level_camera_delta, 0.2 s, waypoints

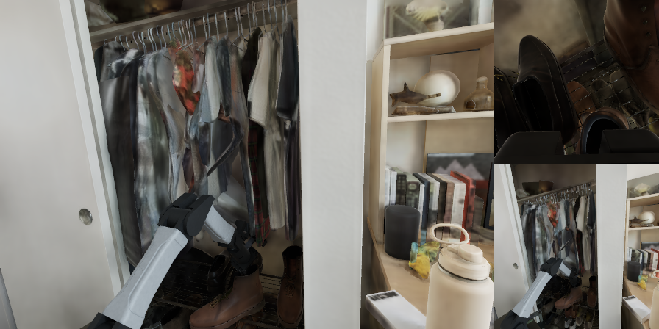R -54 600 862, 25 78 57, 68 27 -68, 7. Camera 492, -1 18 98, 100 6 0

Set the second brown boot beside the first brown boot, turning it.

R533474524505477491493
